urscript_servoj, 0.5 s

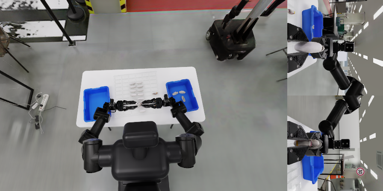R joints -22 -30 40 -66 -37 -26 72, 383 -31 177, -2 100 -2, 100 2 -2, 13. L joints -18 26 -35 -63 33 -26 -74, 384 27 165, 2 -100 1, -100 -2 0, 22. Camera 6 -22 1328, 37 -2 -93, -5 -100 0
servoj([-0.3772, -0.5300, 0.7032, -1.1456, -0.6458, -0.4625, 1.2552]) # right
rq_move(224) # right
servoj([-0.3201, 0.4608, -0.6060, -1.0998, 0.5676, -0.4572, -1.2934]) # left
rq_move(200) # left

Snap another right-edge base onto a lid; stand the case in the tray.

servoj([-0.3802, -0.5051, 0.7020, -1.1241, -0.6395, -0.4718, 1.2528]) # right
rq_move(255) # right
rq_move(255) # left
